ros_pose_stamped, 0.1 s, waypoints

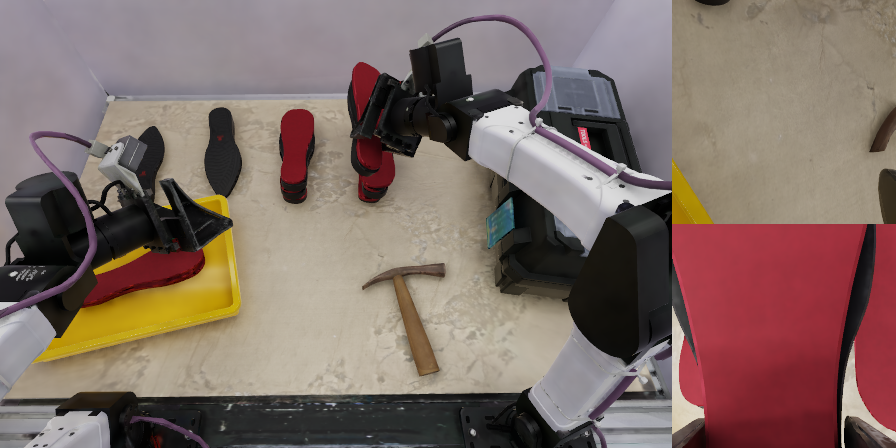R 465 -73 182, 64 41 -65, 0 -84 -54, 56. L 293 194 184, 70 -58 -41, -32 -77 55, 89. Camera 0 -7 694, 49 -1 -87, -1 -100 0
right_pose: {position: {x: 0.4653, y: -0.0727, z: 0.1816}, orientation: {x: -0.902, y: 0.094, z: -0.329, w: 0.262}}
right_gripper: {position: 0.0563}
left_pose: {position: {x: 0.2930, y: 0.1943, z: 0.1839}, orientation: {x: 0.839, y: -0.017, z: 0.427, w: 0.337}}
left_gripper: {position: 0.0894}

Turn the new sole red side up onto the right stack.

right_pose: {position: {x: 0.4952, y: -0.0930, z: 0.1416}, orientation: {x: -0.960, y: 0.033, z: -0.272, w: 0.061}}
right_gripper: {position: 0.0172}
left_pose: {position: {x: 0.2735, y: 0.2544, z: 0.1539}, orientation: {x: 0.899, y: -0.126, z: 0.383, w: 0.171}}
left_gripper: {position: 0.0902}
